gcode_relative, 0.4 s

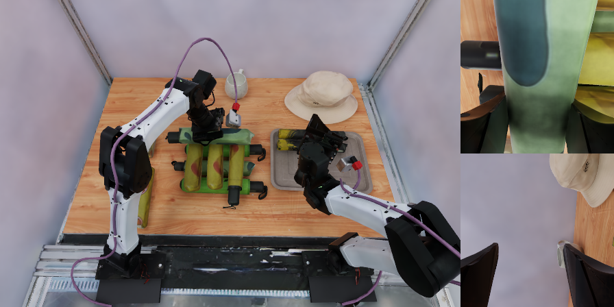R 361 -250 205, 88 -47 -10, -9 4 -100, 70. L 398 83 112, 4 -34 -94, -100 4 -6, 50. Camera -110 -2 859, 51 1 -86, -1 -100 -2

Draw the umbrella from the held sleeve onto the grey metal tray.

T1 G91 G1 X0.0 Y0.0 Z0.0 A0.0 B0.0 C0.0 S70.1
T2 G91 G1 X-16.7 Y7.3 Z42.8 A3.0 B3.5 C4.0 S23.7
